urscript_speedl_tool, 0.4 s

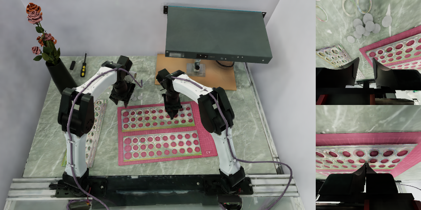R 83 930 502, 1 100 -1, 99 -1 10, 0. L -162 889 550, 5 99 15, 95 0 -31, 44. Camera 949, 1 85 52, 100 -1 0

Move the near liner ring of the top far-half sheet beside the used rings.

speedl(in_tool([0.000, 0.000, 0.000, 0.00, 0.00, 0.00]), a=5) # right
rq_move(255) # right
speedl(in_tool([-0.100, 0.063, 0.004, -0.01, -0.19, 0.06]), a=5) # left
rq_move(122) # left
